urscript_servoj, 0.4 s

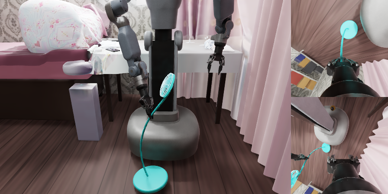R joints -156 76 54 120 -7 -29 -37, -239 -328 -57, -23 16 -96, 28 -94 -22, 71. L joints 126 -83 -7 -60 -76 15 -17, -542 60 -221, -53 -31 -79, 74 -63 -25, 13. Camera -1553 -3 353, 91 8 -40, 8 -100 -3
servoj([-2.7178, 1.3333, 0.9377, 2.0873, -0.1225, -0.5100, -0.6511]) # right
rq_move(81) # right
servoj([2.1967, -1.4507, -0.1298, -1.0477, -1.3306, 0.2580, -0.2909]) # left
rq_move(223) # left

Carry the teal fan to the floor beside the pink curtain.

rq_move(82) # right
servoj([2.1164, -1.5144, -0.0329, -0.9132, -1.3816, 0.1160, -0.2929]) # left
rq_move(255) # left
